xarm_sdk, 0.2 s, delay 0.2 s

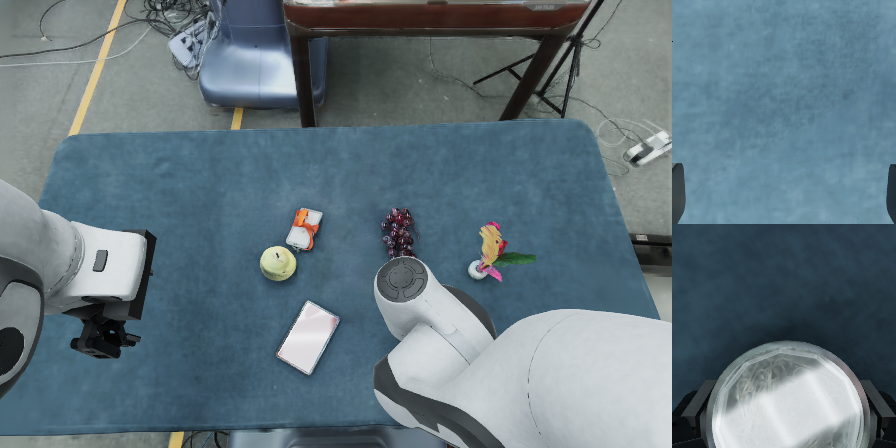R 329 -186 39, -12 -24 -96, -89 46 0, 56. L 335 252 322, 0 -2 -100, -100 -2 0, 85. Camera 226 -27 851, 40 1 -91, 2 -100 -1
right.set_servo_cartesian([329.0, -185.7, 38.6, -179.7, -15.6, -117.2])
right.set_gripper_position(563)
left.set_servo_cartesian([335.0, 251.7, 321.5, 179.8, -1.3, -88.7])
left.set_gripper_position(849)

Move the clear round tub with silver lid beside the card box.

right.set_servo_cartesian([331.4, -187.0, 23.5, -180.0, -15.3, -117.4])
right.set_gripper_position(440)
